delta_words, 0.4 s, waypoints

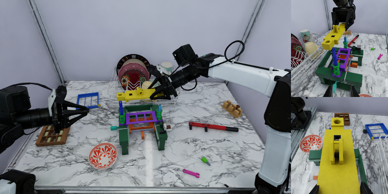R 34 399 501, -85 52 -9, -10 0 100, 51. L -212 393 387, 88 19 43, 42 7 -90, 24. Camera 652, 1 64 77, 100 -2 0

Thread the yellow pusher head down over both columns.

R left 2 up 10 near 10 ccw 2 tipleft 1 close 41 L right 0 tipaway 0 close 1
